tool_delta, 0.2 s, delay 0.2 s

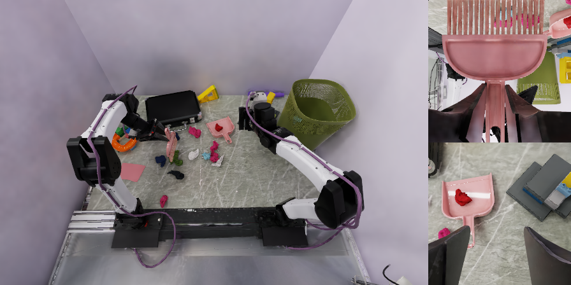R 162 642 515, -17 44 88, 98 1 18, 64. L -194 669 428, 58 81 -6, 14 -2 99, 22. Camera 858, 2 86 52, 100 -2 0

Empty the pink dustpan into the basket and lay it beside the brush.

R471470529506514498499 L500500500500500500478
